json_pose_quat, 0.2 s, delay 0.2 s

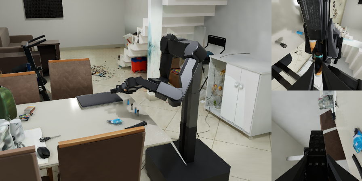R 481 -19 174, 84 53 8, -4 22 -98, 35. L 424 17 194, -22 -84 -49, -2 -50 87, 13. Camera 994 1682 813, -33 -88 -34, -94 35 0
{"right": {"position": [0.481, -0.019, 0.174], "rotation": [0.677, -0.556, 0.388, -0.288], "gripper": 0.035}, "left": {"position": [0.424, 0.017, 0.194], "rotation": [0.496, 0.861, -0.066, -0.091], "gripper": 0.013}}

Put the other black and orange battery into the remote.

{"right": {"gripper": 0.000}, "left": {"position": [0.430, 0.019, 0.197], "rotation": [0.491, 0.865, -0.065, -0.078], "gripper": 0.000}}
